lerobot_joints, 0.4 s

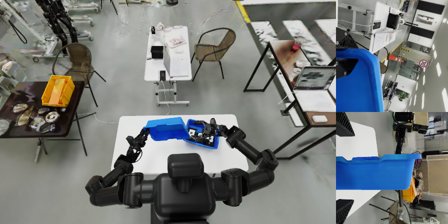R joints -38 -61 57 -96 -51 -4 42, 465 -107 366, 24 92 -31, 97 -25 -1, 103. L joints -5 57 -42 -102 65 -25 4, 512 224 324, 91 -39 -10, -35 -89 30, 16. Camera -133 47 1540, 55 1 -84, -3 -100 -2
{"right_j1.pos": -38.2, "right_j2.pos": -61.2, "right_j3.pos": 56.9, "right_j4.pos": -96.4, "right_j5.pos": -50.7, "right_j6.pos": -3.6, "right_j7.pos": 42.4, "right_grip.pos": 100, "left_j1.pos": -4.9, "left_j2.pos": 57.4, "left_j3.pos": -41.9, "left_j4.pos": -101.6, "left_j5.pos": 64.6, "left_j6.pos": -24.8, "left_j7.pos": 3.6, "left_grip.pos": 16}

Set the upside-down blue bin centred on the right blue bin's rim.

{"right_j1.pos": -42.4, "right_j2.pos": -55.3, "right_j3.pos": 57.5, "right_j4.pos": -88.6, "right_j5.pos": -49.9, "right_j6.pos": -2.8, "right_j7.pos": 51.6, "right_grip.pos": 100, "left_j1.pos": -4.9, "left_j2.pos": 57.4, "left_j3.pos": -41.9, "left_j4.pos": -101.6, "left_j5.pos": 64.6, "left_j6.pos": -24.8, "left_j7.pos": 3.6, "left_grip.pos": 0}
